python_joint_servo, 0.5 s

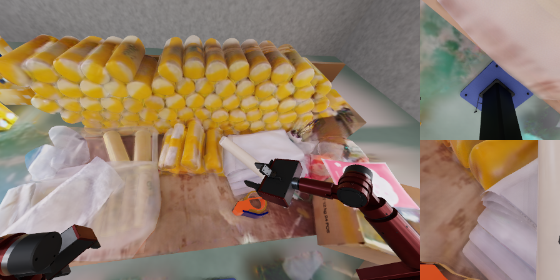R joints 162 -82 40 54 -116 59 -21, 591 -153 217, 51 55 -66, 78 -62 8, 78. L joints -117 -104 93 -111 16 139 -41, 378 432 121, 0 -1 -100, 68 -73 1, 78. Camera 361 65 740, 61 -9 -79, -6 -100 6
right.servo_j([2.824, -1.437, 0.695, 0.936, -2.026, 1.027, -0.371])
right.gripper.move(0.078)
left.servo_j([-2.049, -1.823, 1.630, -1.936, 0.280, 2.418, -0.707])
left.gripper.move(0.078)

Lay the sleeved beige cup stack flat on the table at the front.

right.servo_j([2.828, -1.447, 0.802, 0.911, -2.108, 1.129, -0.349])
